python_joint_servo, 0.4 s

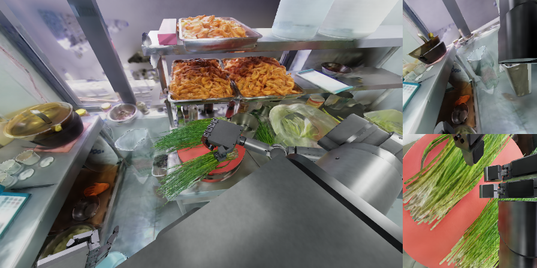R joints 93 -52 50 96 -108 -16 -52, 344 -309 188, 8 -6 -100, -96 28 -9, 27, tips -109 -53 141, -109 -79 140, -86 -95 144, -52 -80 41, -35 -101 41. L joints -80 -75 -125 88 -63 -111 6, 336 389 59, 90 24 -36, 25 -97 -3, 168, tips -105 4 160, -204 186 113, -181 211 113, -46 83 41, -28 103 40. Torso joints 16. Base. Head -32 48. Camera 27 -31 776, 57 -36 -74, -53 -85 0
right.servo_j([1.617, -0.910, 0.867, 1.672, -1.879, -0.273, -0.911])
right.gripper.move(0.027)
right.move_thumb(-0.109, -0.053, 0.141)
right.move_index(-0.109, -0.079, 0.140)
right.move_middle(-0.086, -0.095, 0.144)
right.move_ring(-0.052, -0.080, 0.041)
right.move_little(-0.035, -0.101, 0.041)
left.servo_j([-1.389, -1.311, -2.180, 1.532, -1.103, -1.943, 0.107])
left.gripper.move(0.168)
left.move_thumb(-0.105, 0.004, 0.160)
left.move_index(-0.204, 0.186, 0.113)
left.move_middle(-0.181, 0.211, 0.113)
left.move_ring(-0.046, 0.083, 0.041)
left.move_little(-0.028, 0.103, 0.040)
torso.move(0.016)
base.move(0.000, 0.000, 0.000)
head.move(-0.556, 0.838)

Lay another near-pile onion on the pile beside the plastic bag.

right.servo_j([1.628, -0.897, 0.852, 1.665, -1.898, -0.291, -0.884])
right.gripper.move(0.026)
right.move_thumb(-0.109, -0.054, 0.140)
right.move_index(-0.109, -0.078, 0.140)
right.move_middle(-0.085, -0.095, 0.144)
right.move_little(-0.035, -0.101, 0.040)
left.move_index(-0.203, 0.186, 0.113)
left.move_middle(-0.181, 0.210, 0.114)
left.move_little(-0.029, 0.103, 0.040)
head.move(-0.555, 0.838)
